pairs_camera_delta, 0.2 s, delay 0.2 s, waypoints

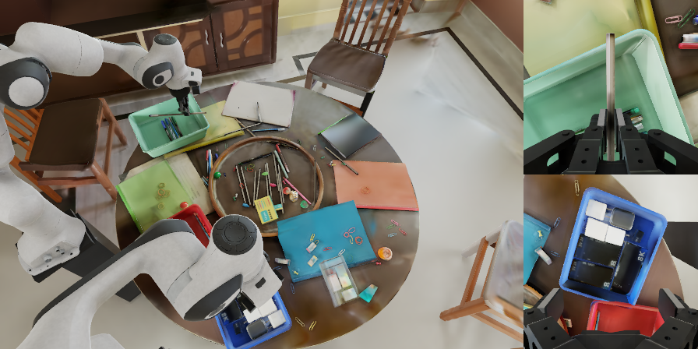R -43 260 782, 0 51 86, -73 59 -36, 85. L -301 -254 1298, 0 52 86, 7 85 -52, 7. Camera 1122, 0 -51 -86

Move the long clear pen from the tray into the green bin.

L: position x=-50 y=+22 z=+43 rotation rx=-0.2 ry=-1.6 rz=-2.4 grip=-7
